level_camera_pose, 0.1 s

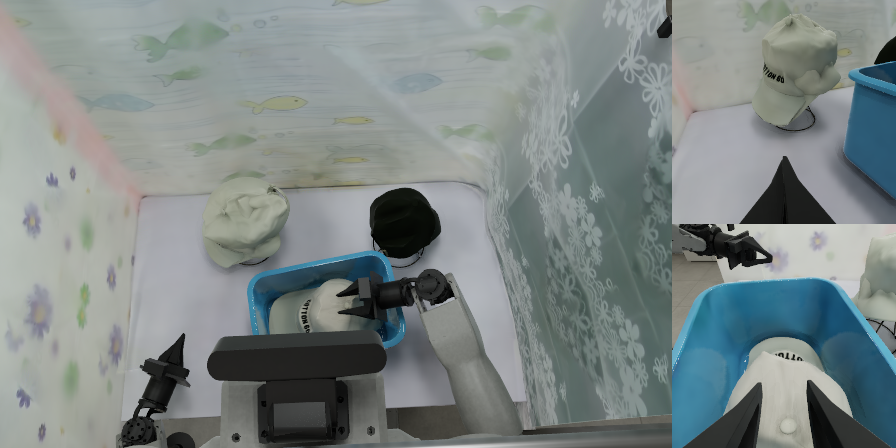R 20 1211 278, -91 42 -7, -8 0 100, 35. L -340 1253 207, 29 11 95, 96 1 -29, 0. Camera 1408, 0 93 36, 100 0 0
R505803319409542493492500600035 L415813302529511595596501471000

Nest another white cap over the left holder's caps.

R504807320409542494493500600033
